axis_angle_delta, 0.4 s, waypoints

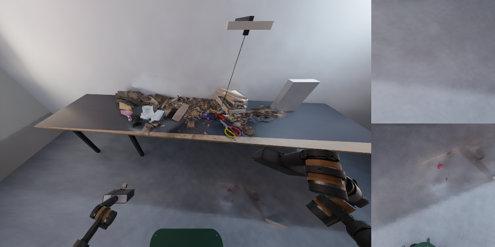R 457 -381 152, 35 -19 -92, -48 -88 -1, 72. L 444 419 -226, 53 1 -85, 2 -100 0, 72. Base. Camera 228 0 640, 73 0 -69, 0 -100 0

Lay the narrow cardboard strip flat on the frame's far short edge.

right position: 0.0 0.0 0.0; rotation: 0.63 0.02 0.78 0.1
left position: 0.0 0.0 0.0
base: 2.0 -0.3 2.1
